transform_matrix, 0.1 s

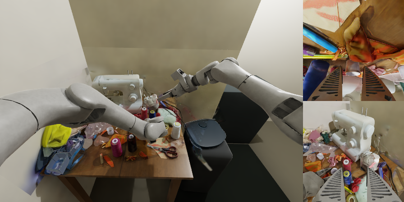R 711 -50 235, 41 61 -67, 83 -56 0, 67. L 651 97 31, 67 33 -67, -44 90 0, 63. Base. Camera 49 23 661, 82 -1 -57, 0 -100 2
right matrix: 0.372 0.830 0.415 0.711 0.559 -0.557 0.614 -0.050 0.741 0.003 -0.672 0.235; gripper: 0.067
left matrix: -0.597 -0.444 0.668 0.651 -0.299 0.896 0.329 0.097 -0.744 -0.004 -0.668 0.031; gripper: 0.063
base: 0.000 0.000 0.000

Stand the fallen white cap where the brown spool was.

right matrix: 0.373 0.830 0.414 0.711 0.560 -0.557 0.613 -0.050 0.740 0.004 -0.673 0.235; gripper: 0.069
left matrix: -0.601 -0.443 0.665 0.648 -0.296 0.896 0.330 0.096 -0.743 0.001 -0.670 0.032
